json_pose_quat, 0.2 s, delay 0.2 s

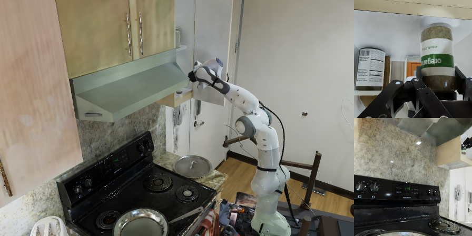R 670 -412 725, 82 -12 -55, 15 99 0, 45. Camera 81 1318 1340, 30 -85 -43, -94 -33 0
{"arm": {"position": [0.670, -0.412, 0.725], "rotation": [0.471, 0.067, 0.879, -0.034], "gripper": 0.045}}

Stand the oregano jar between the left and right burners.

{"arm": {"position": [0.674, -0.418, 0.731], "rotation": [0.470, 0.073, 0.879, -0.038], "gripper": 0.005}}
